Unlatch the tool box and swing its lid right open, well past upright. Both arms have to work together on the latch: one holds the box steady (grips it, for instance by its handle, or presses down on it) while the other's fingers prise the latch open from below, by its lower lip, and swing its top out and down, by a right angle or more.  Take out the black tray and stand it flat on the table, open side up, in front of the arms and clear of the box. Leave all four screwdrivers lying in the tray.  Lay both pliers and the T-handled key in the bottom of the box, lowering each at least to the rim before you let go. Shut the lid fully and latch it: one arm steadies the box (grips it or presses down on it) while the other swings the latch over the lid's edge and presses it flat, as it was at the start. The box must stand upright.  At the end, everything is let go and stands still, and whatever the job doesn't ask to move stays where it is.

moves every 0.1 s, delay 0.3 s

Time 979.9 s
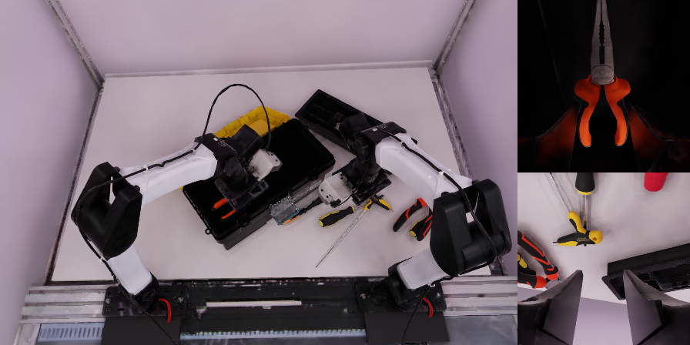C559 R562716366502600508442495582046 L478721358520597514557500418052

R503506488498490494500
R504506488498491494500
R504505488498491494500
R504505488498491494500
R503503490498492495500
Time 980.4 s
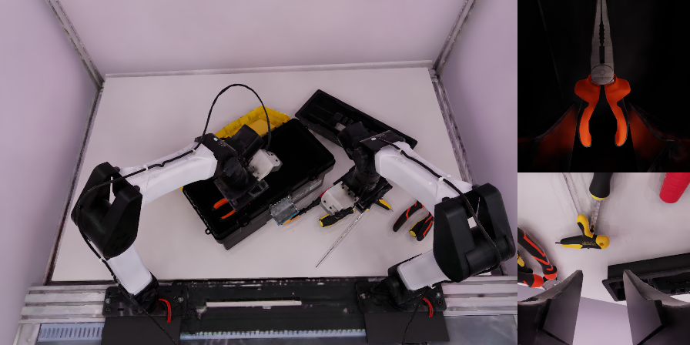C559 R562719364506599508436498577046 L478721358520597514557500418052

R502502492498494496500
R502500493498495497500
R501500494499496497500
R502500493498496497500
R502500493498496497500
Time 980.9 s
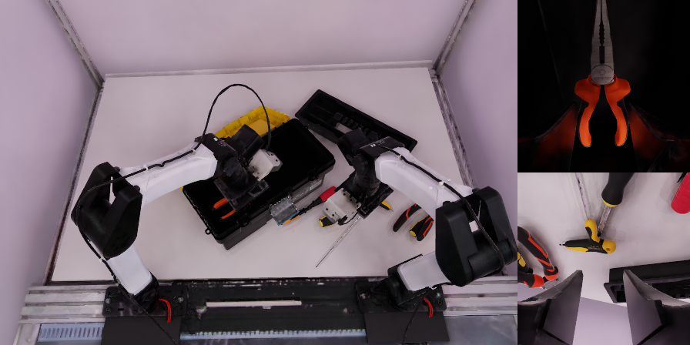C559 R563720363508599509433499574046 L478721358520597514557500418052

R502500493498496497500
R502500493498496497500
R502500493498496497500
R502500492497496496500
R502500492497496496500
R502500492497497497500
R503500492497497497500
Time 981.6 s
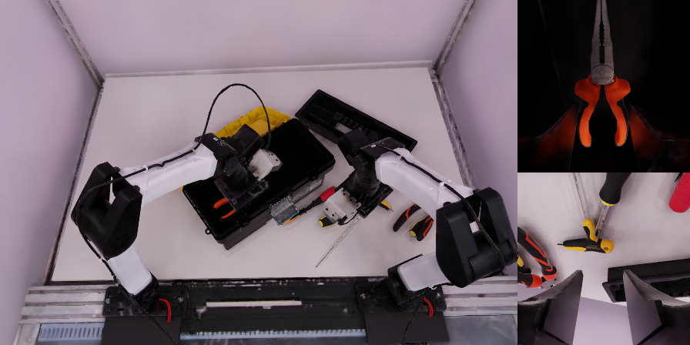C559 R563720363507599510433498574046 L478721358520597514557500418052

R503500492497497497500
R503500492497498497500
R503501492497498497500
R503501492497498497500
R503501492497498497500
R503501492497498497500
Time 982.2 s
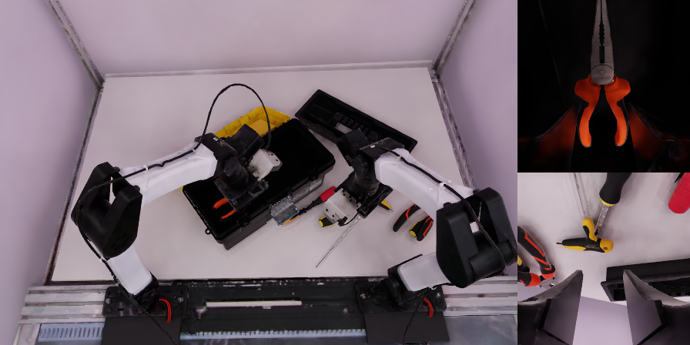C559 R563720363508599510432499573046 L478721358520597514557500418052

R503501492497498497500
R502500493497498498500
R502500494498498499500
R502500496
R501500497
R501500497
R501500497
R501500497
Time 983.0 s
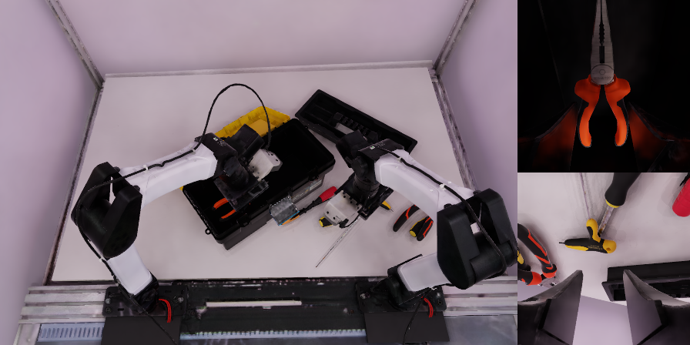C559 R563720362509599510430499572046 L478721358520597514557500418052

R502503499498507499500 L500500500500500500514
R503506501498514499500 L500500500500500500513
R504508504498520499500 L500500500500500500512
R504510507499524500500
R503507510501524500500 L499487499
